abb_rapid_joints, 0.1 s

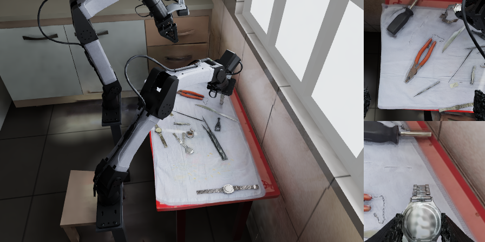R joints 36 139 125 -38 -16 -18, 474 170 103, 32 56 -77, 86 -51 -2, 35. L joints 13 77 98 -83 7 10, 280 277 313, 47 0 -88, 2 -100 1, 94. Camera 149 -784 884, 11 71 -70, 99 -15 1
T_ROB_R: MoveAbsJ [35.7,139.4,124.8,-37.6,-15.6,-17.9], vmax, fine, tool0;
T_ROB_R: g_MoveTo 35.1;
T_ROB_L: MoveAbsJ [13.1,77.4,98.4,-83.0,6.9,10.0], vmax, fine, tool0;
T_ROB_L: g_MoveTo 94.0;

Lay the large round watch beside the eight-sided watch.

T_ROB_R: MoveAbsJ [35.2,135.3,125.2,-36.6,-17.4,-17.7], vmax, fine, tool0;
T_ROB_R: g_MoveTo 24.2;
